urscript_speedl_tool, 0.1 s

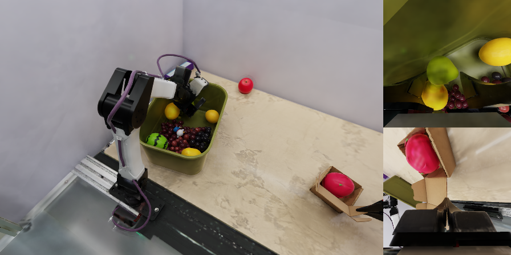R 505 621 191, -29 90 34, 28 42 -86, 1. L -22 676 663, 31 77 56, 70 22 -68, 85. Camera 741, 1 78 63, 100 -1 0

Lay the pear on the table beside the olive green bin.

speedl(in_tool([-0.002, 0.002, 0.004, 0.02, 0.07, -0.03]), a=5) # right
rq_move(255) # right
speedl(in_tool([0.000, 0.000, 0.000, 0.00, 0.00, 0.00]), a=5) # left
rq_move(31) # left
